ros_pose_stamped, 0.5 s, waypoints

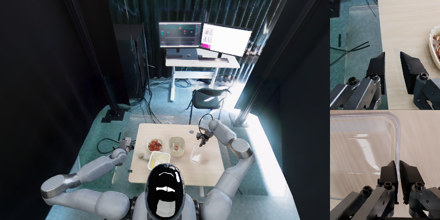R 568 -293 60, -7 21 -97, 92 -37 -14, 8. L 515 300 151, 74 -6 -67, -9 -100 -1, 22. Camera -127 -5 1262, 68 3 -73, 5 -100 0
right_pose: {position: {x: 0.5683, y: -0.2928, z: 0.0605}, orientation: {x: -0.826, y: -0.553, z: -0.033, w: 0.108}}
right_gripper: {position: 0.0077}
left_pose: {position: {x: 0.5146, y: 0.3003, z: 0.1509}, orientation: {x: 0.912, y: -0.041, z: 0.408, w: 0.015}}
left_gripper: {position: 0.0216}

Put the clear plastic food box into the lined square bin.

right_pose: {position: {x: 0.5467, y: -0.2539, z: 0.2055}, orientation: {x: -0.684, y: -0.699, z: -0.186, w: 0.094}}
right_gripper: {position: 0.0000}
left_pose: {position: {x: 0.5146, y: 0.3003, z: 0.1509}, orientation: {x: 0.912, y: -0.040, z: 0.408, w: 0.016}}
left_gripper: {position: 0.0226}
